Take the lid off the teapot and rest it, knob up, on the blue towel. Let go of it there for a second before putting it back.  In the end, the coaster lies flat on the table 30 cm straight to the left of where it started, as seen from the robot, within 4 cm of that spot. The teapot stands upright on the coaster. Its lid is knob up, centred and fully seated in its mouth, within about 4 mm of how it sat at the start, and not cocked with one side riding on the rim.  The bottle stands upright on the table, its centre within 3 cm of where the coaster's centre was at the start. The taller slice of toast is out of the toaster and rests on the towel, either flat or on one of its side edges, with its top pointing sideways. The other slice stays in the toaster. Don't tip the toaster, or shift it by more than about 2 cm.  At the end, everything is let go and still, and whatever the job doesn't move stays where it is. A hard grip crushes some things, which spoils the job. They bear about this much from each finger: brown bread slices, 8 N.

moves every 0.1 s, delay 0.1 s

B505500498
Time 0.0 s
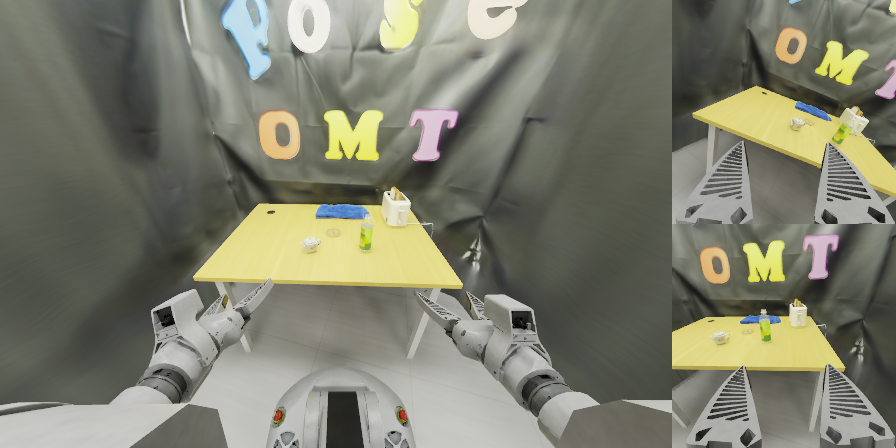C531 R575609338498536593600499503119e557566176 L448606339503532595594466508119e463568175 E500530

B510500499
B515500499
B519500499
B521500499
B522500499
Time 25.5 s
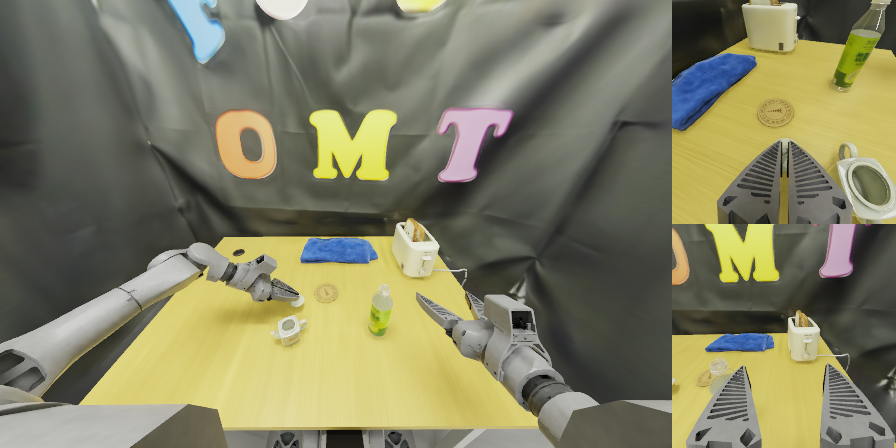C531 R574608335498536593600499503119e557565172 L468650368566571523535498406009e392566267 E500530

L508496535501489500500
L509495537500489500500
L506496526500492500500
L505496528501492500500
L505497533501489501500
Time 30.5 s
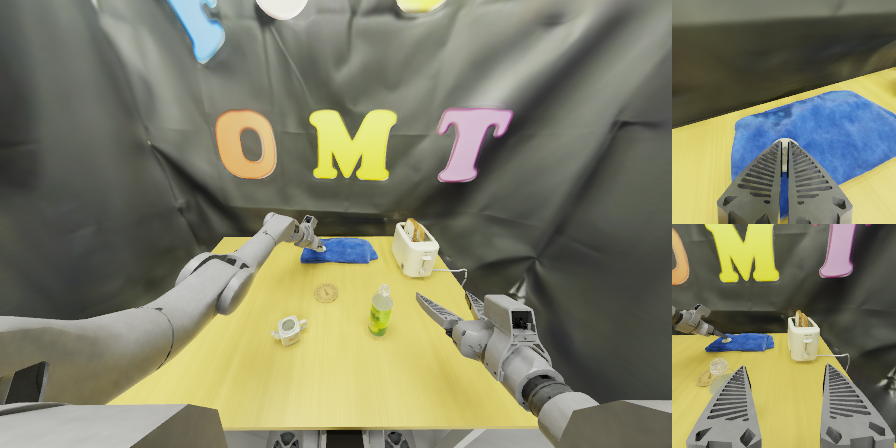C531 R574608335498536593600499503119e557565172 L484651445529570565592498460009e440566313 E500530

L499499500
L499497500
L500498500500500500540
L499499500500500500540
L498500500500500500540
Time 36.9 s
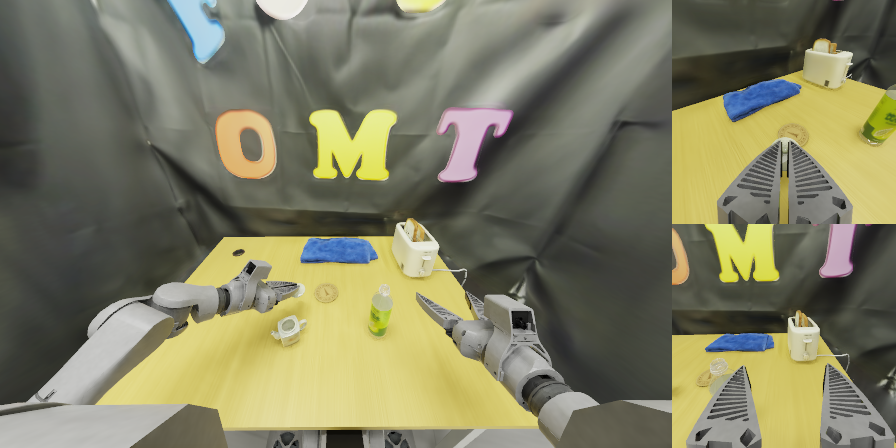C531 R574608335498536593600499503119e557565172 L470633360554556563576500435009e400582227 E500530

L499506472500502499500
L497503471501502499500
L497505469500502499500
L498505474500502499500
L498507481
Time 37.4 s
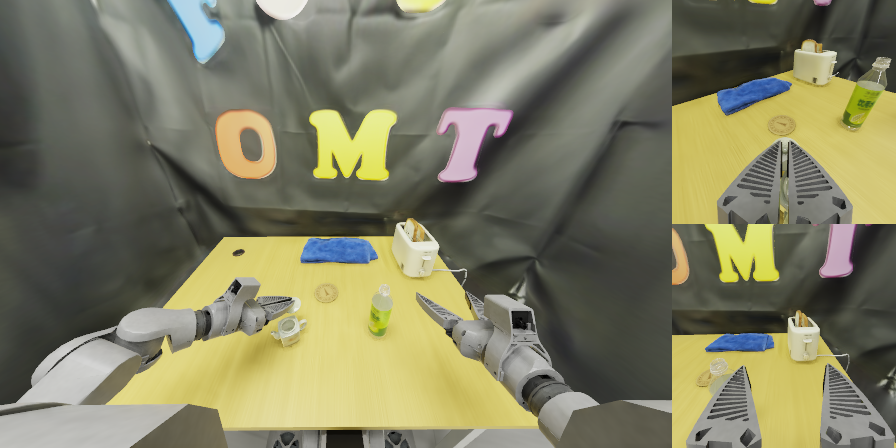C531 R574608335498536593600499503119e557565172 L469635347557555561574500432009e400577213 E500530

L498508485
L498508489
L497507491
L498506493
L498505494
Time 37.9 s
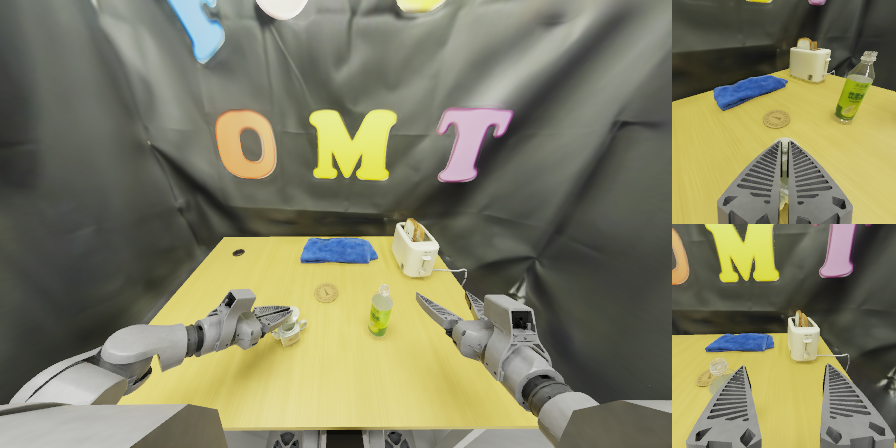C531 R574608335498536593600499503119e557565172 L468637341558555561573500432009e401574207 E500530

L498505494
L498505494
L497505494
L498503496
L498502498
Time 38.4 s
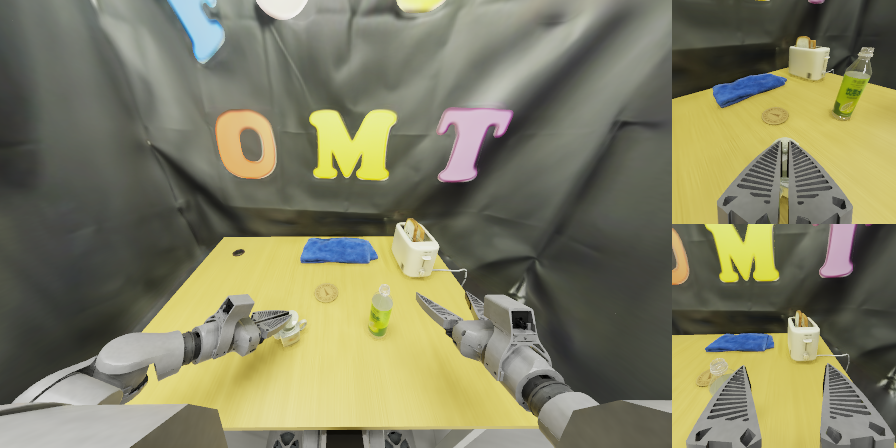C531 R574608335498536593600499503119e557565172 L468639339558555561573499432009e402573205 E500530

L498501499
hold
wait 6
L500502500
L500505500
L500504500
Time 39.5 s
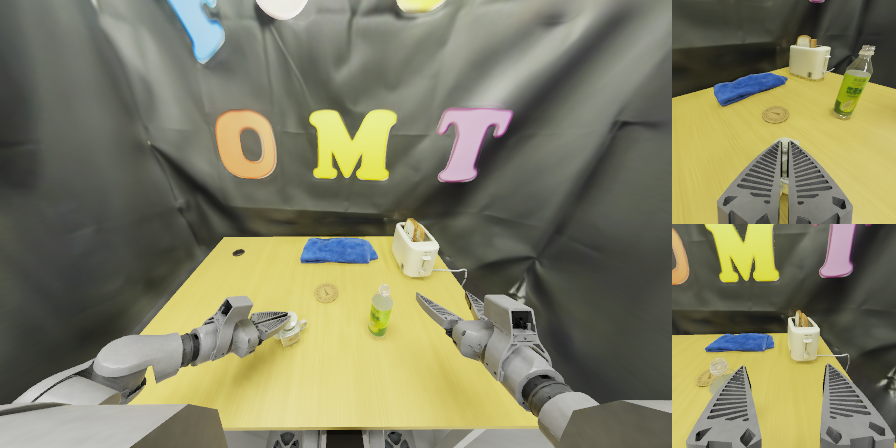C531 R574608335498536593600499503119e557565172 L467640338557555561573499432009e402573205 E500530

L500502500
L500502500
L500502499
L499501498
L499501497499501501500
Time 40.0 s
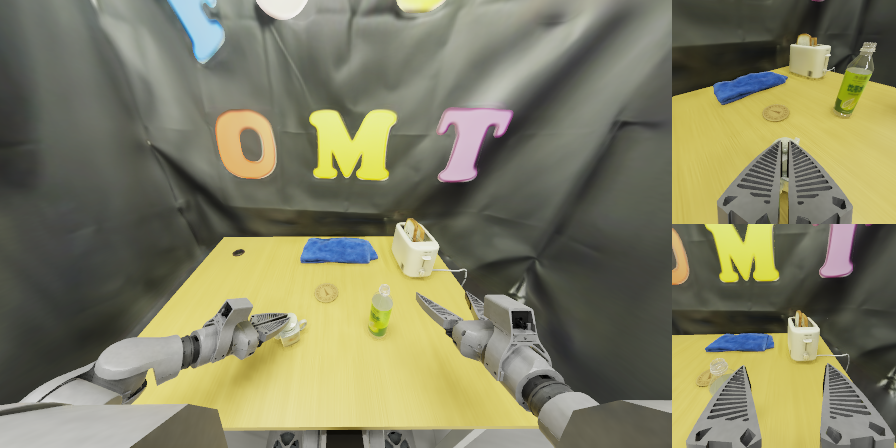C531 R574608335498536593600499503119e557565172 L467641338557555561573499432009e402573205 E500530

L498501497
L500501498497500503500
L501501499494500505500
L502500502493500506500
L502500503493500506500
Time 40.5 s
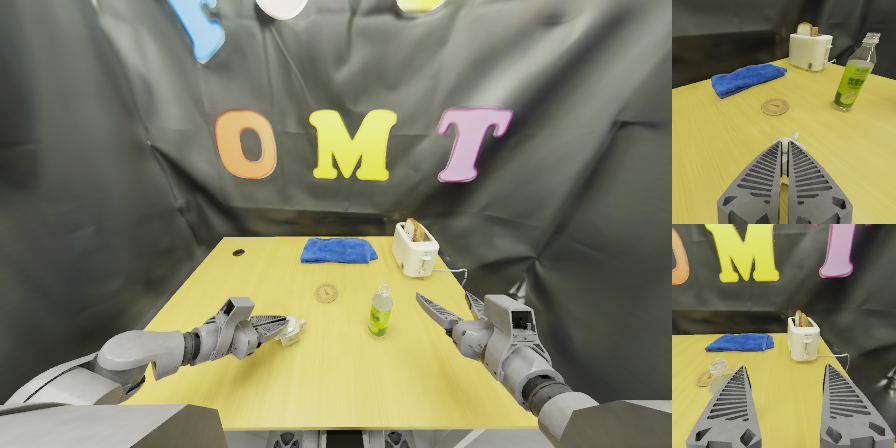C531 R574608335498536593600499503119e557565172 L466643337554561557573499432009e400572207 E500530

L500500500500500500500
L500500500500500500500
L500503497
hold
hold
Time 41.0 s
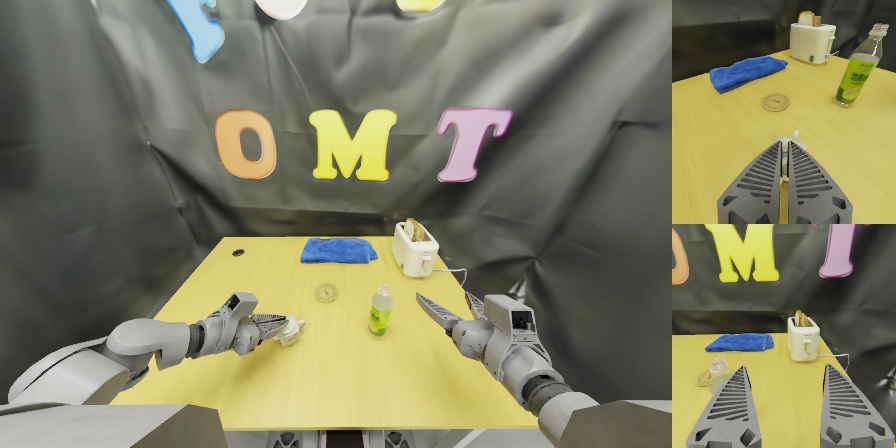C531 R574608335498536593600499503119e557565172 L465643337552565555573499432009e398572210 E500530

hold
L502500500500500500527
L502500500500500500527
L501499500500500500516
hold
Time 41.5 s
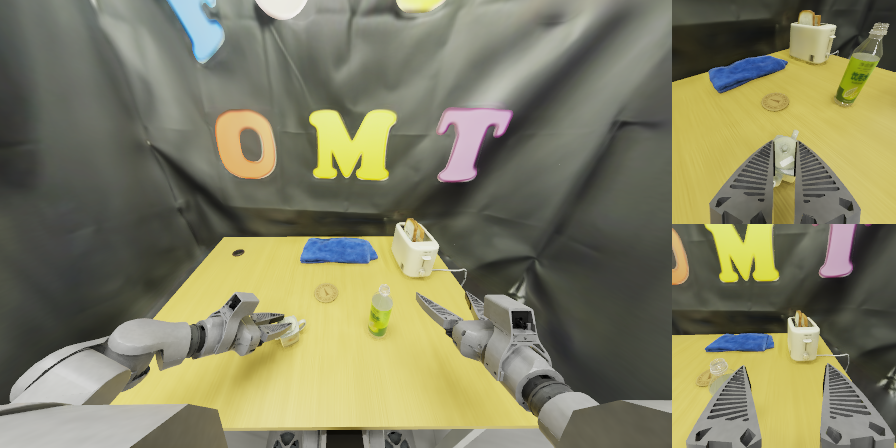C531 R574608335498536593600499503119e557565172 L466643337552566555573499432033e398572210 E500530

hold
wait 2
L495486497
L491473492
L504486503498503501519
L516502519497505502519
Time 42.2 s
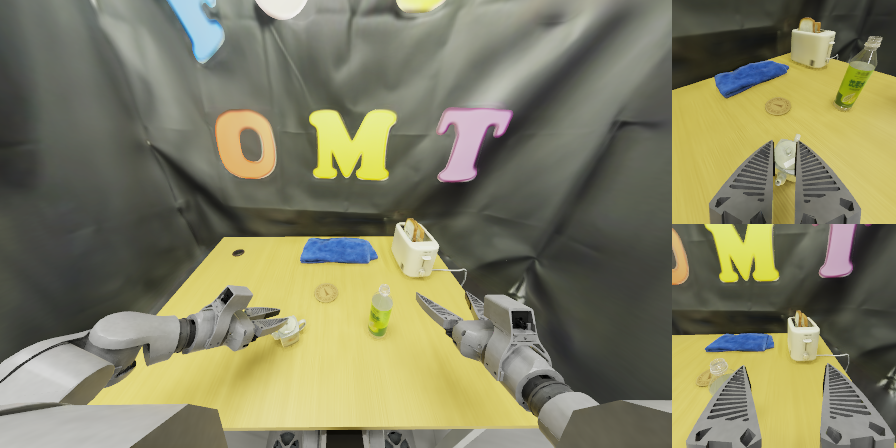C531 R574608335498536593600499503119e557565172 L464637336552566555573499432037e398571211 E500530

L514503531498506503510
L512503535499505503518
L513506535499504503517
L513506537500504503509
L505501525501502502500
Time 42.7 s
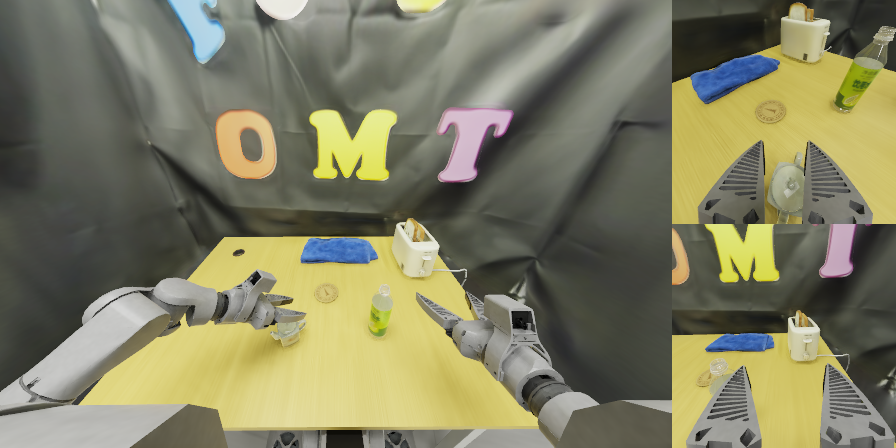C531 R574608335498536593600499503119e557565172 L474641348555570546566497425065e394575234 E500530

L504501526500502502517
L512509527498504502517
L513506536499505503509
L505500527501502502500
L504499528501502502517
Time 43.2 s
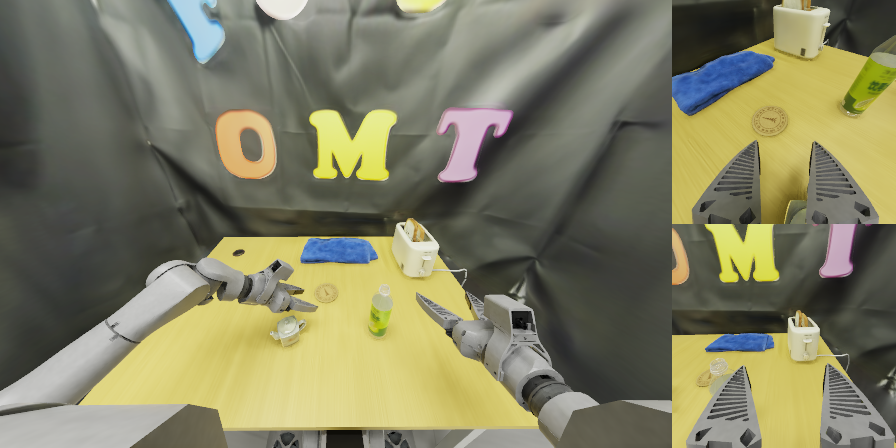C531 R574608335498536593600499503119e557565172 L480645360556573540561497421081e395576255 E500530

L512508528499504503517
L514505537500504503510
L506499528
L508501526501502501515
L513509523499503502515
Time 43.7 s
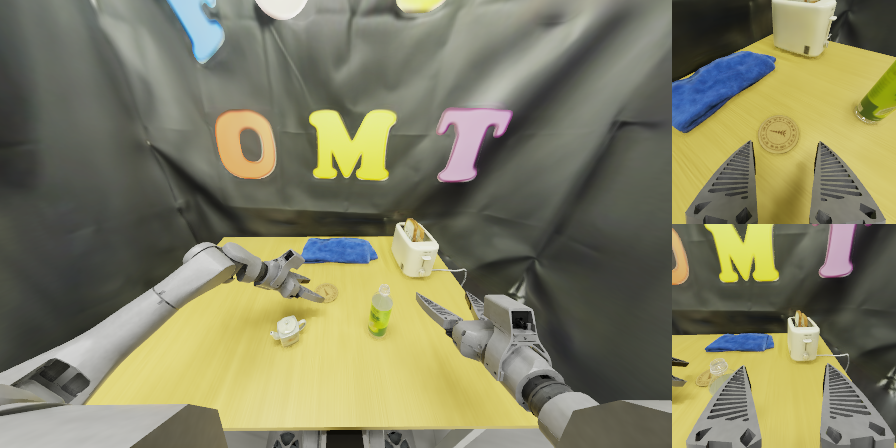C531 R574608335498536593600499503119e557565172 L485649372555576536556498418100e399575270 E500530

L513505526500503501509
L510502524500502501500
L505501514
L505503509
L505509505
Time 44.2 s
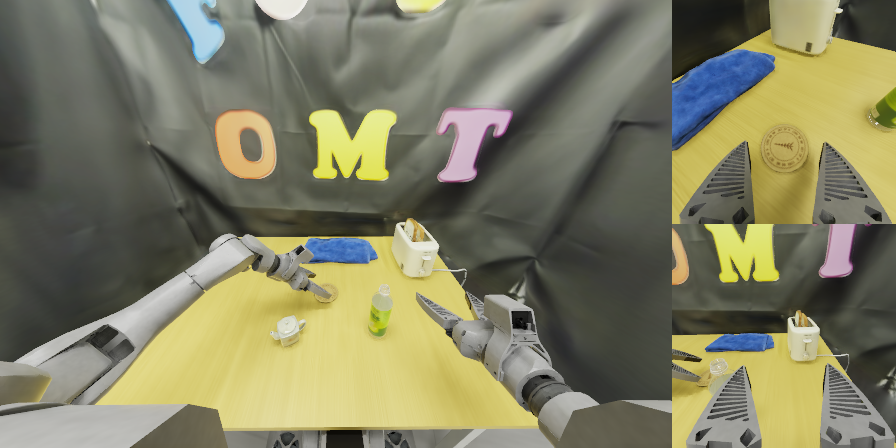C531 R574608335498536593600499503119e557565172 L490652380555577533554498416111e404575281 E500530

L506509505
L504507506
L503506505
L502505505
L502505504
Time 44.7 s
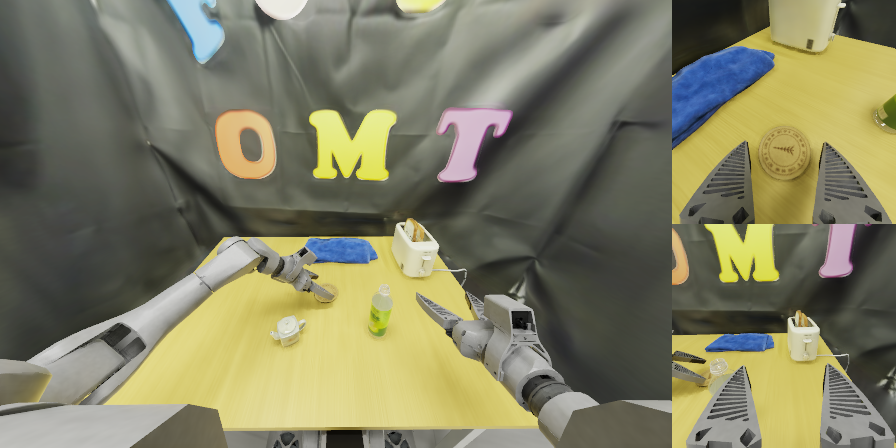C531 R574608335498536593600499503119e557565172 L493655382555577532553497416111e406576283 E500530

L502505504
L503505504
L502504503
L500502502
L499502502
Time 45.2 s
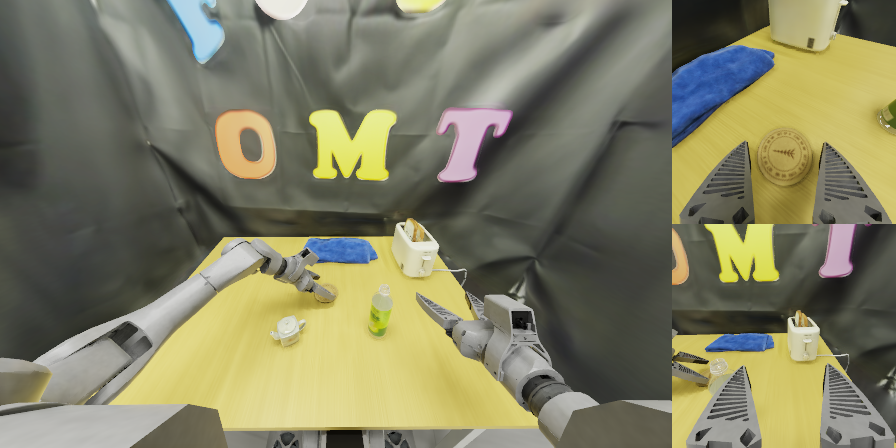C531 R574608335498536593600499503119e557565172 L494657383555577532553497416111e408577284 E500530

L499502502
L499502501
hold
hold
hold
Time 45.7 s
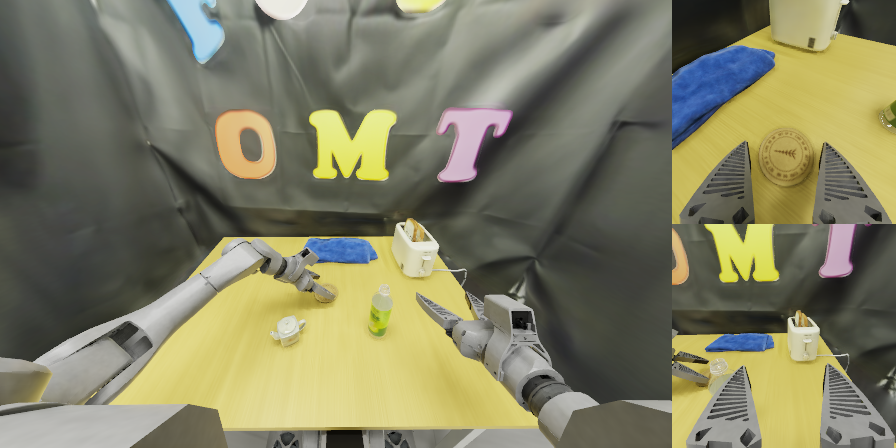C531 R574608335498536593600499503119e557565172 L494657383555577533554498416111e408577284 E500530

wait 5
L501502500
L501504500
L501505501500501500500
L502505501
L502503501
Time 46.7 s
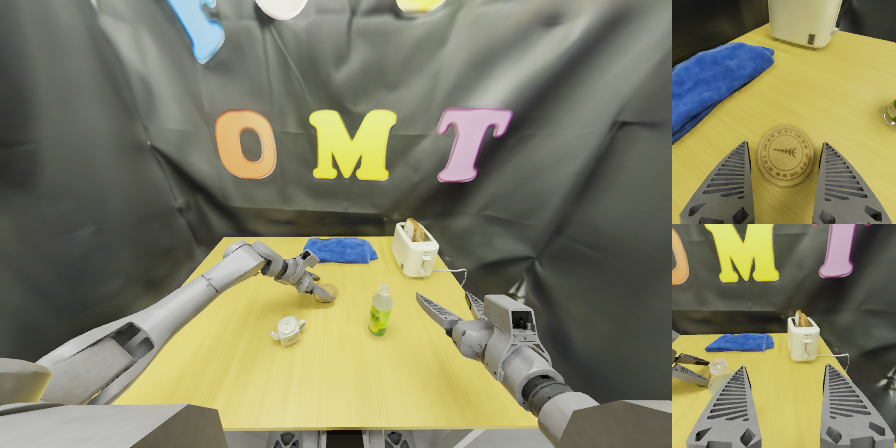C531 R574608335498536593600499503119e557565172 L494659383555577532553498415111e408577284 E500530

L502503501
L502504502
L502505501
L502504502
L501503501
